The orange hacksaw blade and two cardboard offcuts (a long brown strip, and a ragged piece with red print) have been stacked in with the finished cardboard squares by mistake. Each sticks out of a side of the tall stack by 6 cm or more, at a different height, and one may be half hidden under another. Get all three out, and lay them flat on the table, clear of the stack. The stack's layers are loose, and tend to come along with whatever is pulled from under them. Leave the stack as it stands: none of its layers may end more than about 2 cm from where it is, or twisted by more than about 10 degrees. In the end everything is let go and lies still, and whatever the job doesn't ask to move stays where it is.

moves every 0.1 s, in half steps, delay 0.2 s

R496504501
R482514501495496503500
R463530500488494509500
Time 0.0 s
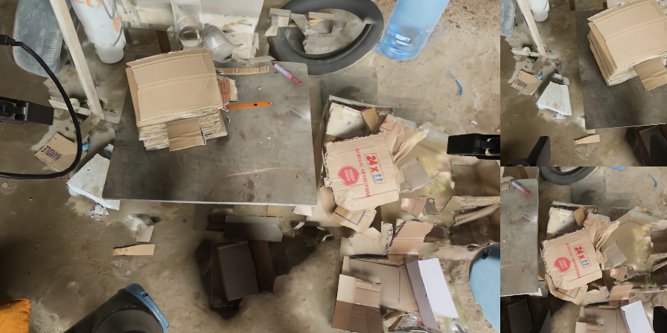C560 R592628329504586550600500491088 L408628343500586551600504492087

R440546500479490516500
R420558497475488521500
R402570491469484525500
R389576480464484528500
R376578471456484530500
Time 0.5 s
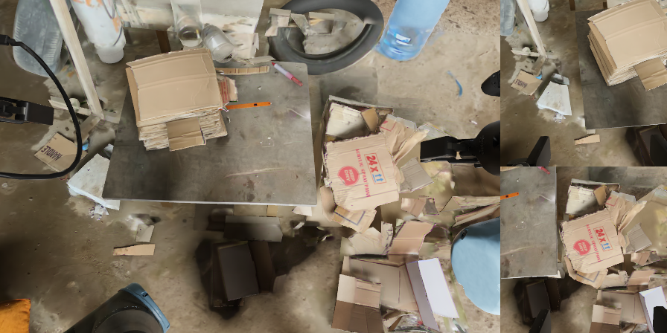C560 R580637329492592539599510497088 L408628343500586551600504492087

R367576461451486534500
R358570451446488537500
R356562442440490539500
R354550436436492540500
R356536433434496539500
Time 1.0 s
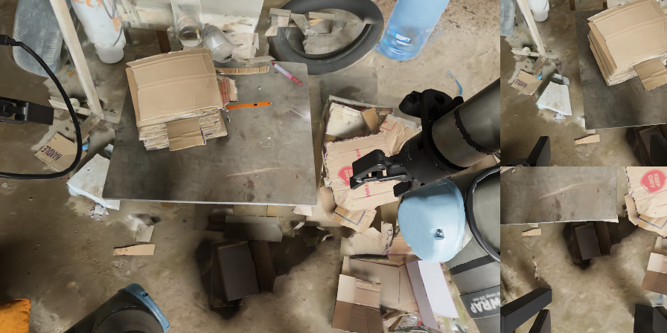C560 R551653321464593502593536500088 L408628343500586551600504492087

R358522435431500537500
R362508442427504536500
R367498453426508534500
R372490464426512532500
R380486478427516528500
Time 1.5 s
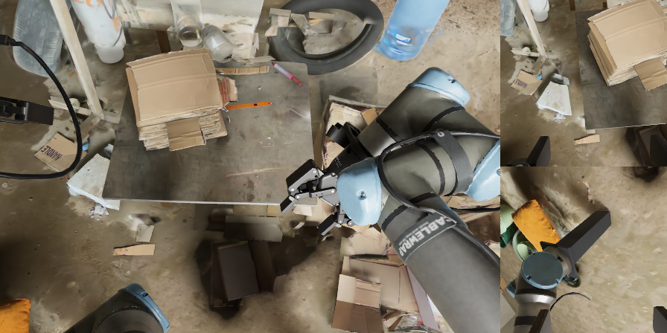C560 R519659307439567458579556475088 L408628343500586551600504492087

R387486495428520524500
R393488512429522519500
R401494525432524516500
R409500537435526513500
R417510545438528508500
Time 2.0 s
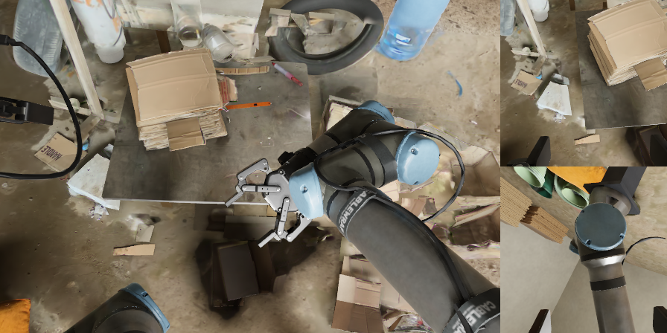C560 R493656305422523442561545435088 L408628343500586551600504492087

R425520551443526505500
R434528553449526503500
R442532553455524502500
R451534550461522500500
R462536543466520499500
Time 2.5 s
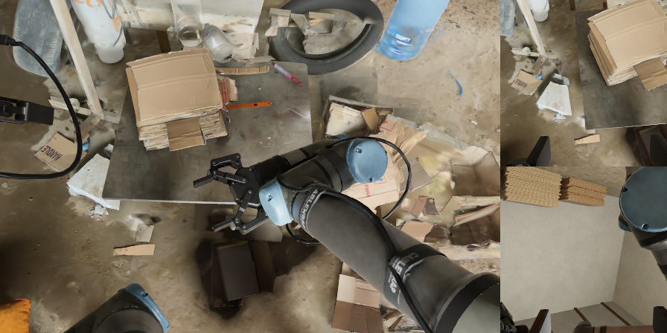C560 R475659316410494456543513410088 L408628343500586551600504492087

R470534535475516499500
R478526527481512499500
R488518516489506499500
R495508505495504497500
R498504501
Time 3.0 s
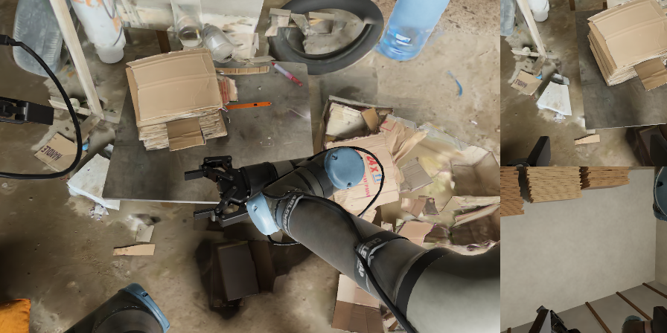C560 R468666324405486471530492405088 L408628343500586551600504492087

hold
hold
hold
R497500505496502501500
R493502519484506500500
R485510537466512497500
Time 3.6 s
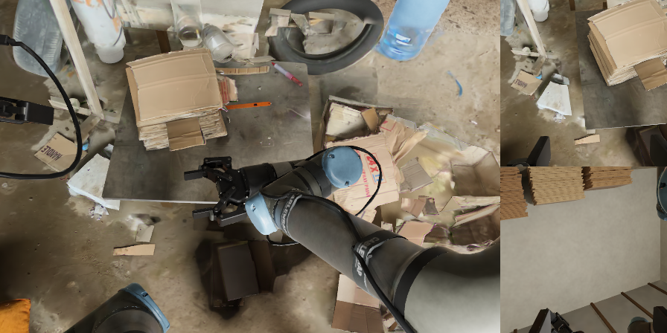C560 R467667325405487472529491405088 L408628343500586551600504492087

R478518558449518495500
R477528577434524495500
R477536593425530498500
R484552604417534498500
R492564608413536501500
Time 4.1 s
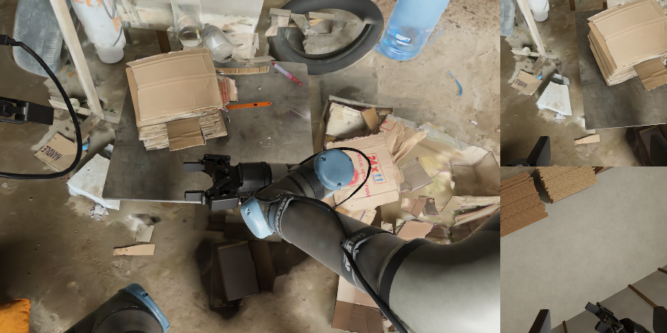C560 R463670336402482490517458411088 L408628343500586551600504492087

R503576609410538504500
R512584607413540507500
R521590600419540507500
R530590589428540509500
R532584574439536510500
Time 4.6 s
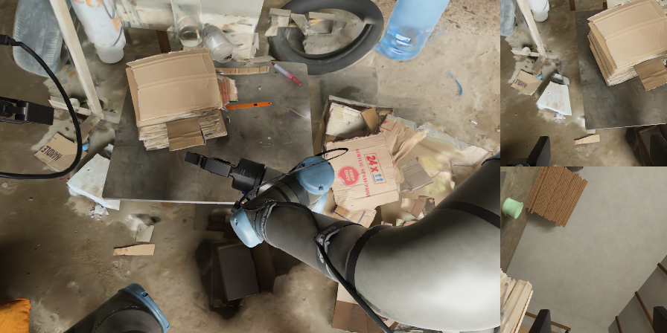C560 R463685361406487531498411455088 L408628343500586551600504492087

R535572559451532511500
R528558542463524508500
R519538524477516506500
R508518508490508503500
R502506501
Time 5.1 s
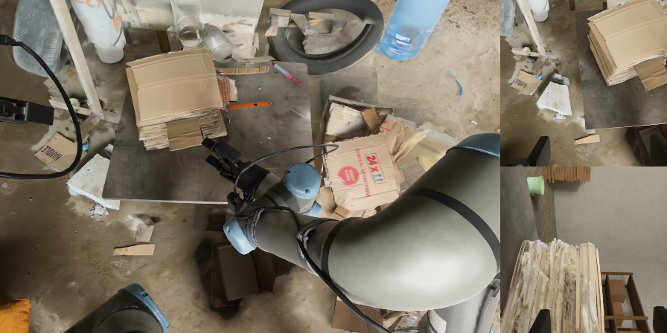C560 R470701375417498556499400495088 L408628343500586551600504492087

hold
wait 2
L499504504
L501512520497498495500
L503528543492494492500
L510544568484490488500
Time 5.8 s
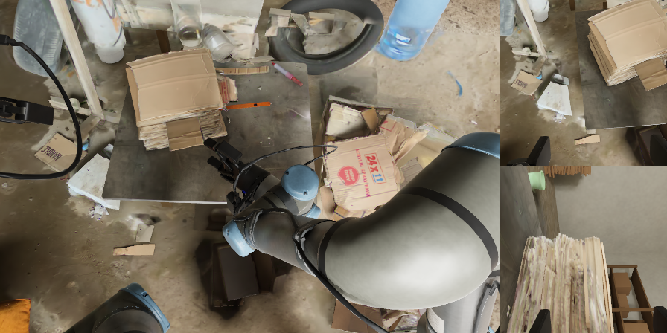C560 R470702376419499558500400498088 L408628343501586551600504492087

L520562588482486488500
L535580607478484487500
L555600618478484489500
L576618622475482492500
L598634618476482496500
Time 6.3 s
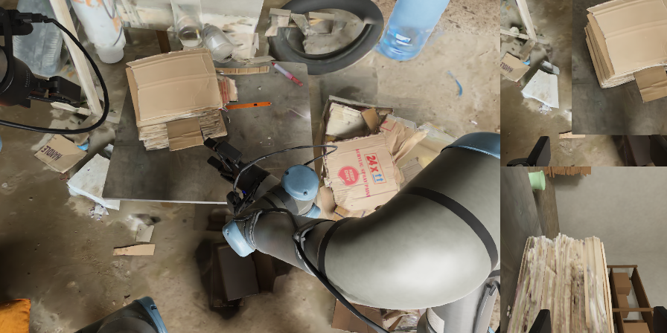C560 R470702376419499558500400498088 L412641361504592540600495501087

L617646609477480500500
L629652596480482501500
L635650578483482505500
L630640558487486506500
L616622537489488507500
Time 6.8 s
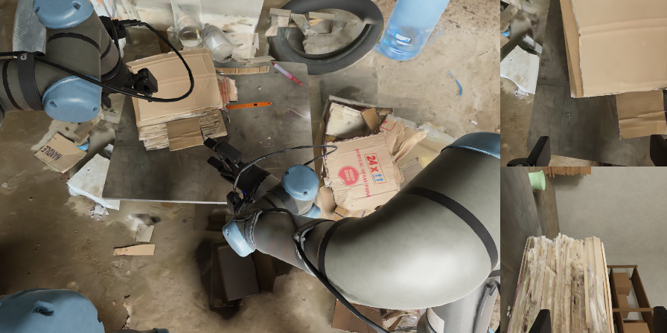C560 R470702376419499558500400498087 L436672385502597523598494517087

L591596523493490506500
L557560512495494505500
L526526505
L507506502
hold
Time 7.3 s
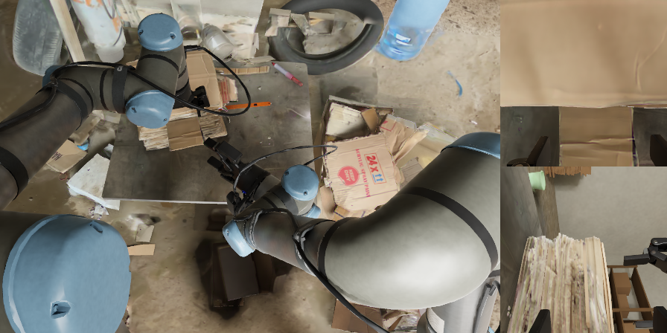C560 R470702376419499558500400498087 L457694392496599517597500525087

hold
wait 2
R493502504500500500483 L498508501
R486506508502500499483 L498516501
R476508513502500499460 L496524501
R475506515502500499466 L496526501500502500500
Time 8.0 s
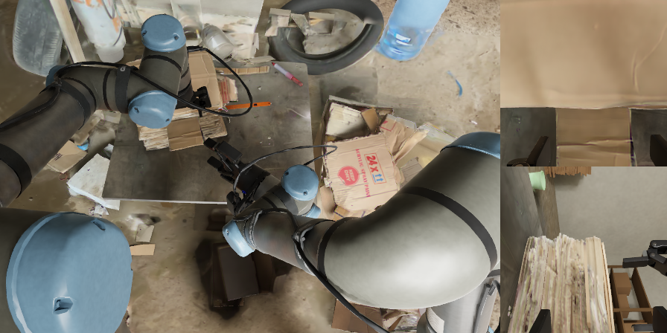C560 R470703376419499558500400498080 L458695393496599517597500525087

R477504514502500499468 L496524501
R480504512502500499483 L496520501
R482506509 L496518501
R484502509 L496516501500502500500
R484502510 L496514501
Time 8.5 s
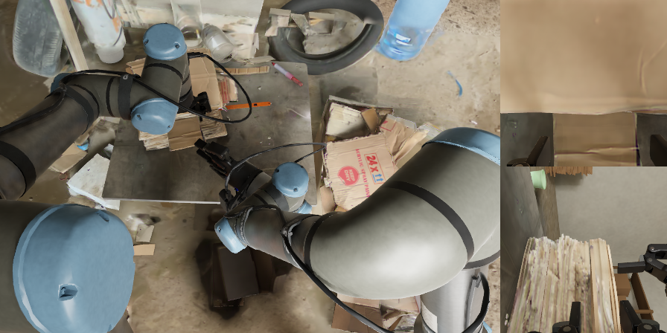C560 R465705379419499558499400496038 L457700393496598517597500524087

R486498510 L497512503
R486500510 L497510503
R488498508 L497510503
R489500507 L497508503
R489500507 L497510503
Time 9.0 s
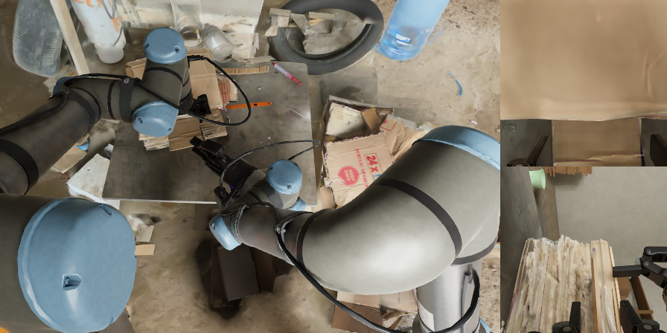C560 R462705381419499558499400496038 L457702394496598517597500523087

R491500506 L499508502
R491498506 L499508502
R493498504502500499500 L498506501
R493498504 L499504502
R493500504 L497504503
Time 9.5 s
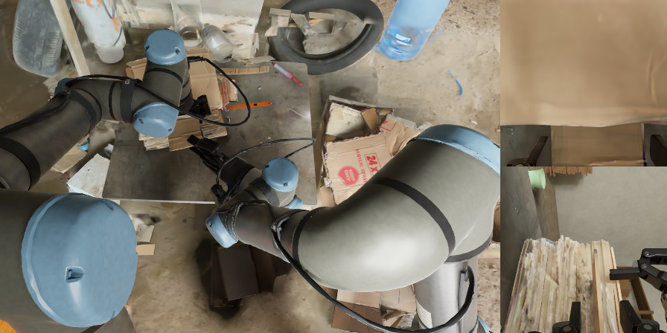C560 R461705382419498558499400496038 L456704394496598517597500523087

R493498506 L497504503
R495500503 L497502503
R495498503 L499502502
R495500503 L499502504
R493498504 L499504504
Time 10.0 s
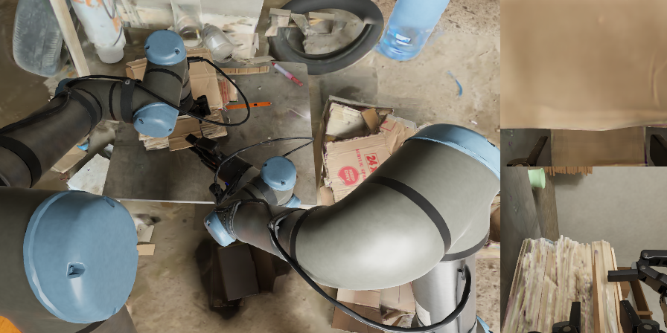C560 R460705383419498558499400495038 L456705395496598517597500523087

R493500504 L499502504
R493498504 L499502502
R495500503 L499502502
R495498503 L499504502
R495498503 L499502504
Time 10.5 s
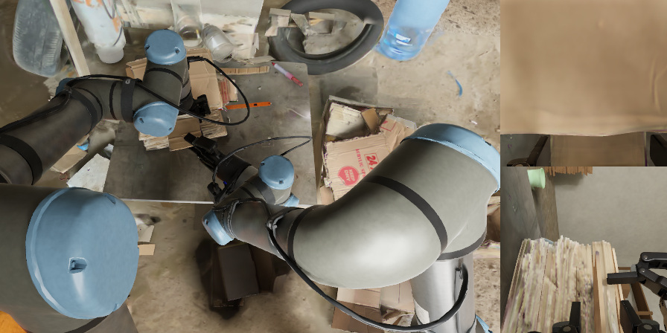C560 R458705384419498558499400495038 L456705396496598517597500523087

R497498503500500500462 L499500502
R498500501500500500462
R498500501500500500463
R498500501501500502478
R498498501501500502493
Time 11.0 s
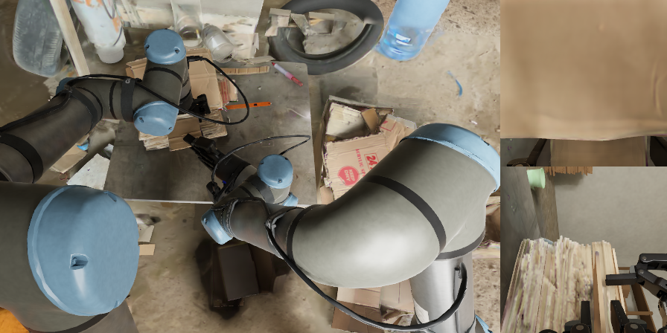C560 R458705384419498558499400495022 L456705396496598517597500523087

hold
hold
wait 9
R503500489
R506502478
R510502468
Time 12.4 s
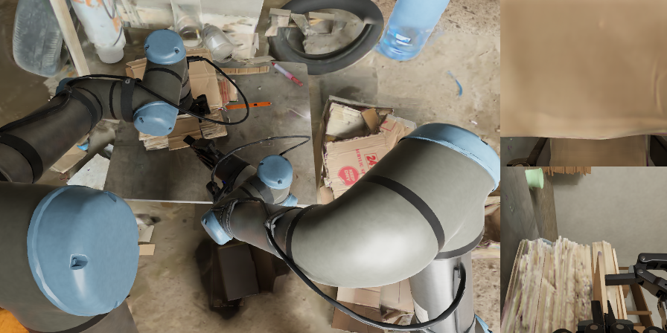C560 R458705384419498558500400495004 L456705396496598517597500523087

R510502468
R510500468
R510500468
R510502468
R508502469
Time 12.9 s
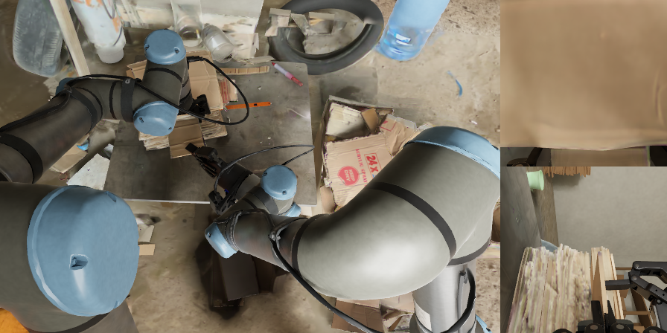C560 R460705377419497558500400495004 L456705396496598517597500523087

R508502469
R508502469
R510502468
R508502469
R510502468
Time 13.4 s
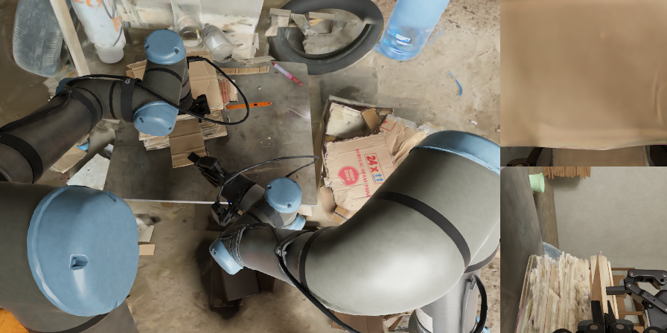C560 R462705370419497558500400495004 L456705396496598517597500523087

R508502469
R510502468
R509502471
R509502471
R509502471
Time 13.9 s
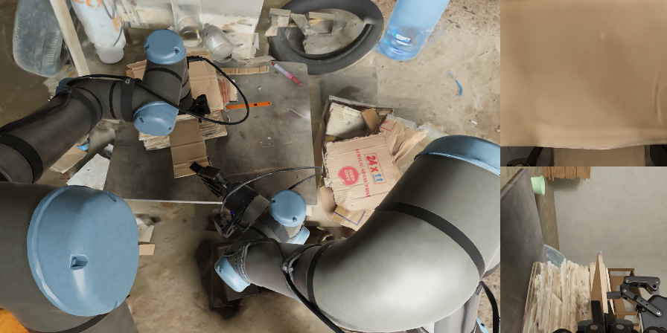C560 R464705363419497558500400495004 L456705396496598517597500523087

R510502466
R510502468
R510502468
R508502469
R510502466
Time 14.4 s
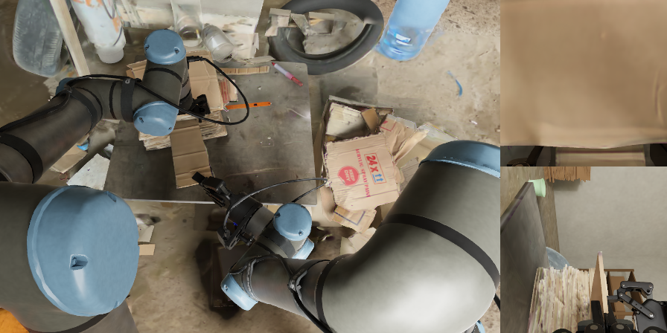C560 R466706356419497558500400495004 L456705396496598517597500523087

R508502469
R509502473
R506502478
R508496485 L501490496
R510492491 L502478493
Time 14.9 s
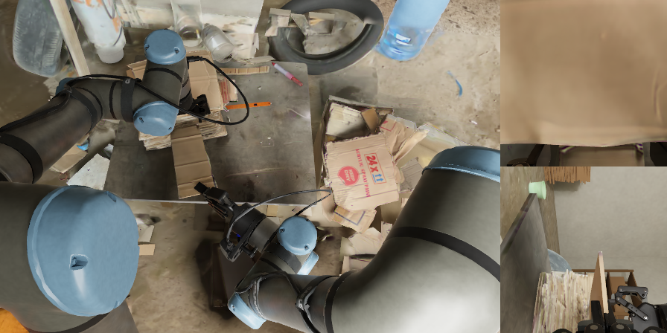C560 R468706349419497558500400495004 L456705396496598517597500523087

R512488497 L503468489
R512490497 L504466491
R512488497 L505466488
R512490497 L505466488
R514488496 L505466488
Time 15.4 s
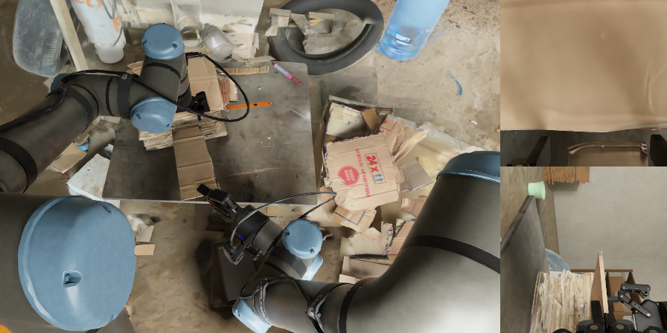C560 R470704348419497558500400495004 L456701394496598517597500523087

R510492497 L504474491
R510492497 L503474495
R510492497 L503472497
R512490497 L504468499
R510492497 L503472497
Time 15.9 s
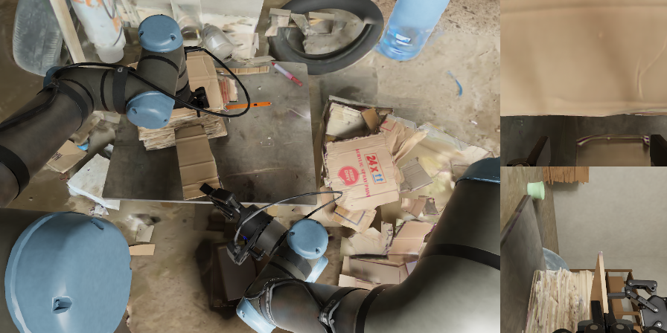C560 R472701347419497558500400495004 L456694393496598517597500523087

R508494500 L501476498
R508494500 L501478498
R508494498 L502480499
R508496498 L502482499
R506496498 L502482499
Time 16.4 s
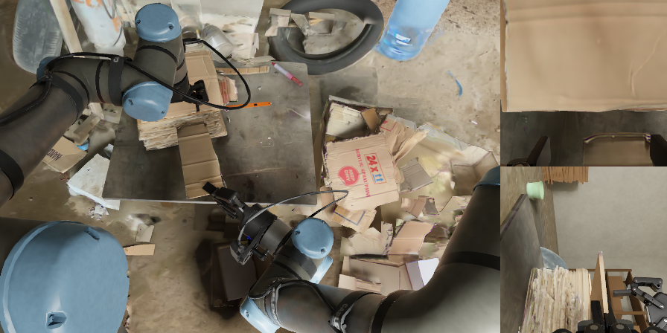C560 R474699347419497558500400495004 L456689393496598517597500523087

R506498498 L501484498
R504498499 L501486498
R504498499 L501488498
R504498501 L502488499
R504498499 L502488499
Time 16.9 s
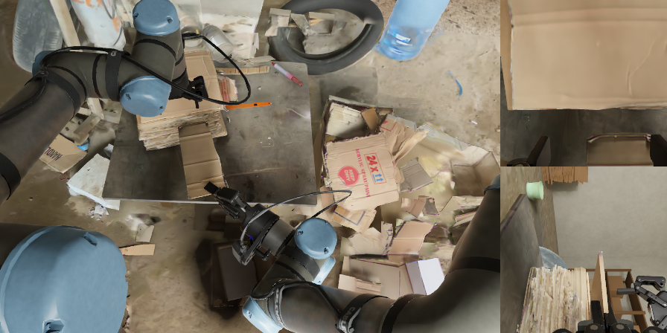C560 R475698346419497558500400495004 L456686392496598517597500523087

R504500499 L502490499
R502500499 L502492499
R502500499 L502494499
R502500499 L501494498
R502498499 L503492497
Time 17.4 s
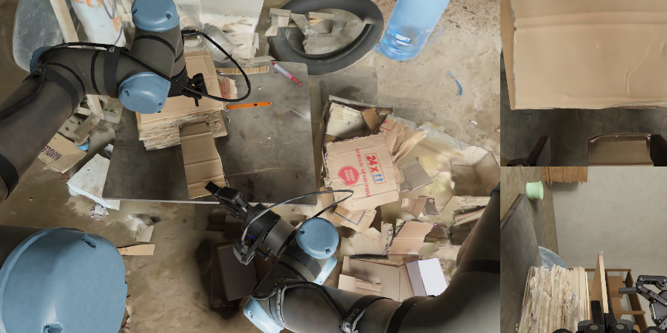C560 R476697346419497558500400495004 L456684393496598517597500523087

R504500499 L503492497
R504498499 L502492499
L502494499
R502498501 L502492499
R502498501 L501492498
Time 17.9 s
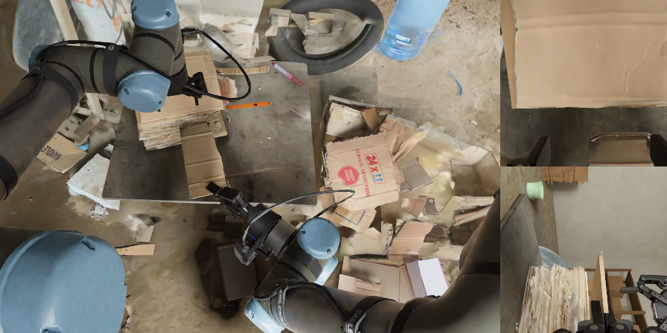C560 R476697346419497558500400495004 L457682392496598517597500523087

L501492498
R502496499 L502494499
L502494499
L502494499
L501496498
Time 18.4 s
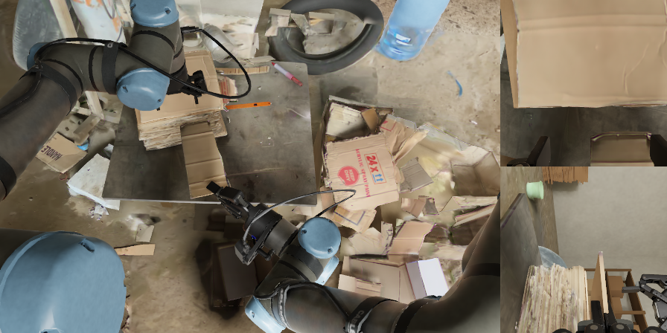C560 R477696346419497558500400495004 L457681392496598517597500523087

hold
hold
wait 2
R522508511497504495496
R580530536490512486496
R657554561479524477496
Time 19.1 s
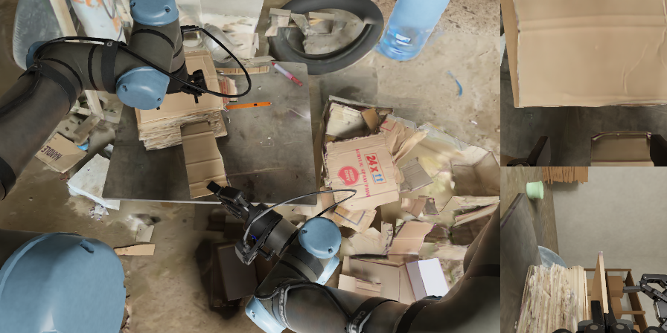C560 R477696346419498558499400495004 L457681392496598517597500523087

R717572568472534472496
R737572548466538472496
R713562521467534478496
R648538502475522486496
R568516498488510495496
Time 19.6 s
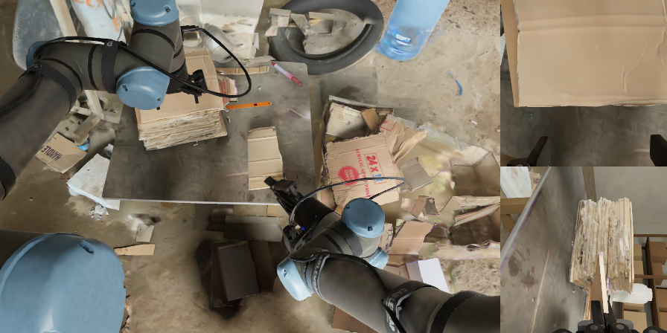C560 R516710356435524572482403517004 L457681392496598517597500523087

R515502500
hold
hold
hold
hold
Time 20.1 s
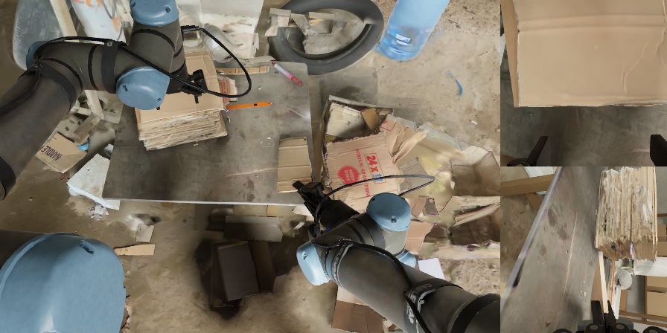C560 R530713356441533574480406526004 L457681392496598517597500523087

R499506513
R501514520
R503522526
R502520522
R502518514
R502516506
R501514502500500500514
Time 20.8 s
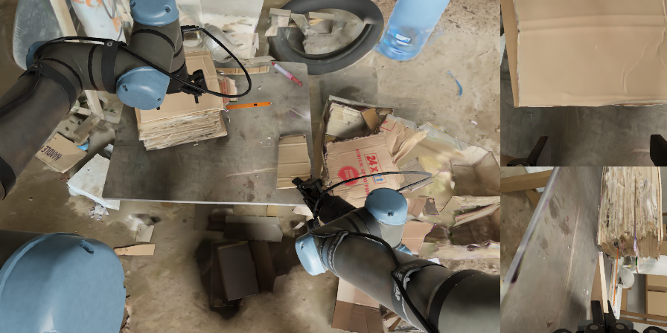C560 R530716361441533574480405526004 L457681392496598517597500523087

R502512499500500500514
R503508497492500494531
R505508495487500489521
R505506495479500483534
R504506493479500483522
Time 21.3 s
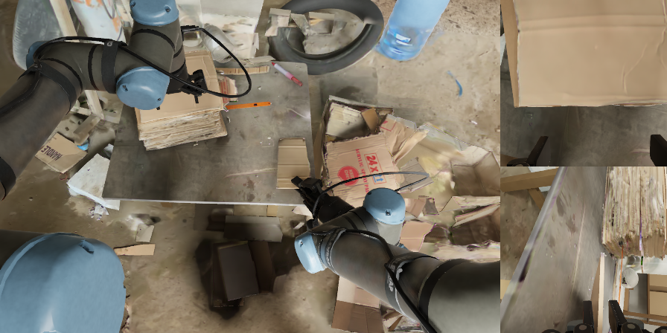C560 R530719361441533574479406526018 L457681392496598517597500523087

R503504495478500481534
R505504495478500481522
R509502487481500484527
R517502479484500488516
R514502482492500494510
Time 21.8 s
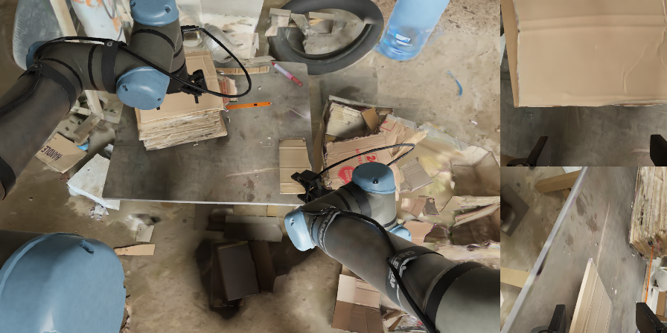C560 R531720360448555566466416543067 L457681392496598517597500523087

R514500484
R516498481
R522498473
R521498471
R518500476
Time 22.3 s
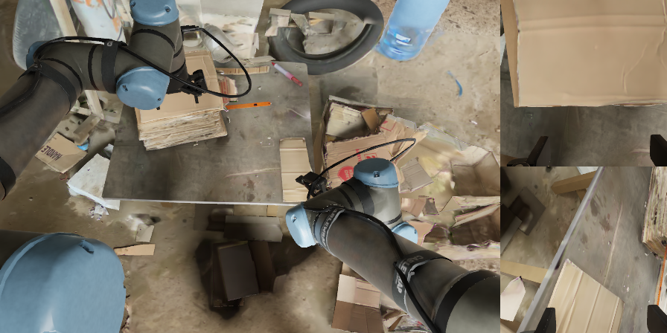C560 R535720355451560563463420547080 L457681392496598517597500523087

R508458492504500501500
R499414504507502504500
R480384532517506510506
R462392552523510515507
R464426549520508511507
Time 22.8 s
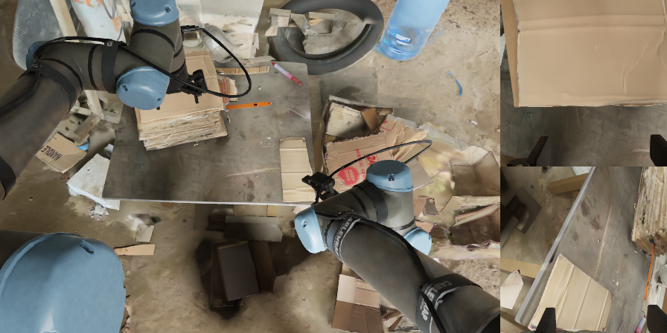C560 R537711353450557565464418545080 L457681392496598517597500523087

R475452532512506507500
R493484512
R495492505
hold
hold
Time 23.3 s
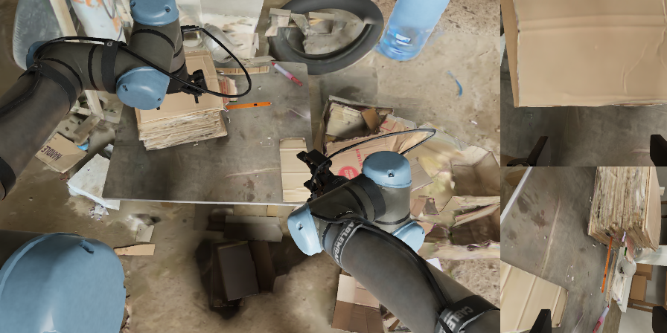C560 R531697361450546573472411537086 L457681392496598517597500523087

hold
R495500512502500501500
R478500543507502502500
R453500585516506506500
R428502625523510508500
R409508647530512513500
R397516656533512516500
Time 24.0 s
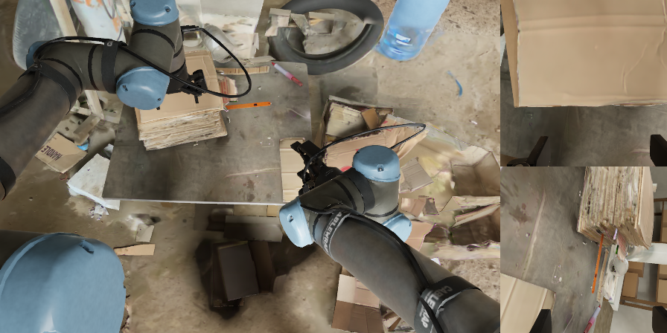C560 R526697370451540577475409532086 L457681392496598517597500523087

R392524651534512518500
R394532636530512521500
R403538617528512519500
R419540590524512518500
R437534565519510516500
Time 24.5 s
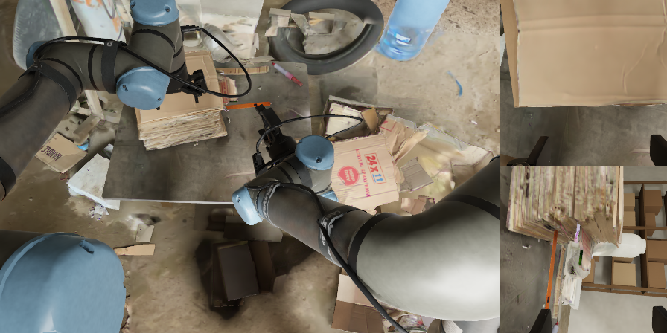C560 R503701403455513589490401509086 L457681392496598517597500523087

R460526538511506511500
R483514515503502505500
R497506503
hold
hold
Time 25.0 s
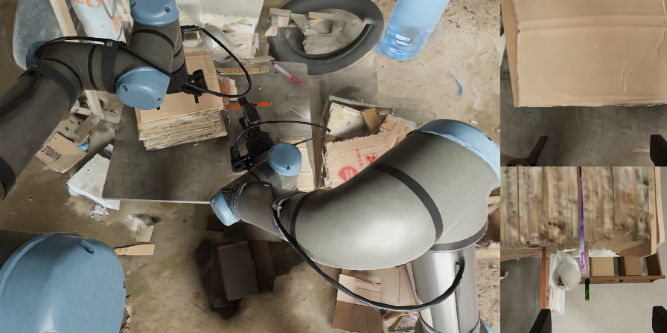C560 R492707415460499592500400499086 L457681392496598517597500523087

hold
L501500502
L503498510499496498500
L506498521498488499500
L508498531498480499500
L509500541496474501500
L511498549496468499500
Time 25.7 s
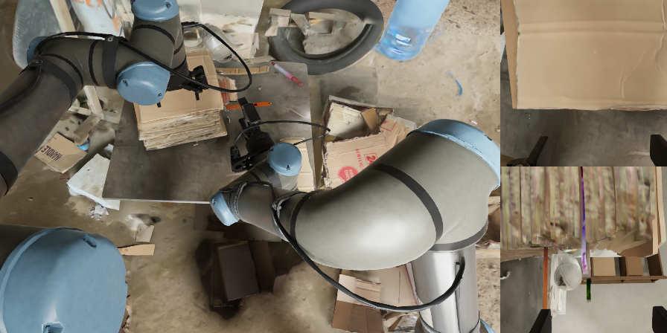C560 R492707415460500592499400499086 L457680395496599516596500527087

L514500558496462499500
L517502562496458499500
L520504565496456501500
L522508567497452503500
L525510570497448503500
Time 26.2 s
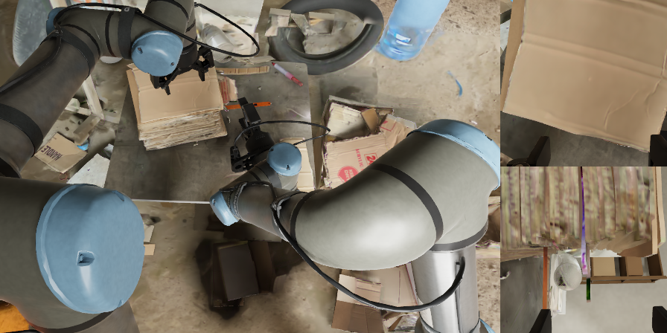C560 R492707415460500592499400499086 L460679407492599512585500552087

L527516569497446503500
L528518567499444502500
L529524563499444504500
L529526561500444506500
L530530558500446506500
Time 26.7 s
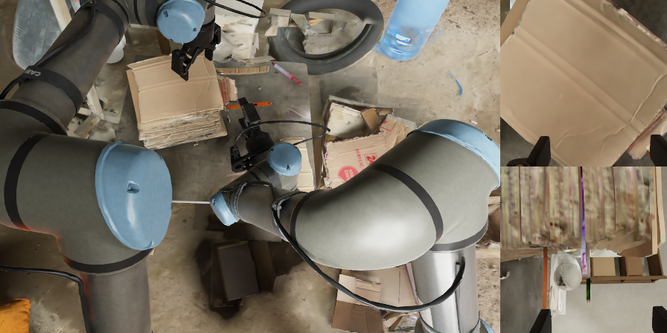C560 R492707415460500592499400499086 L466681422487599506557502582087

L531532552500446508500
L530536544500448508500
L527536538500450508500
L525538533502452508500
L524536529502456508500
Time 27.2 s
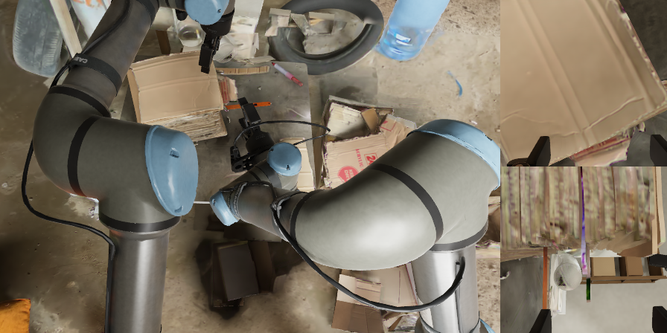C560 R492707415460500592499400499086 L473687434480598500518504598087

L523536523502460508500
L519532518502466508500
L516530512504470507500
L515526508502476506500
L510520506501482504500
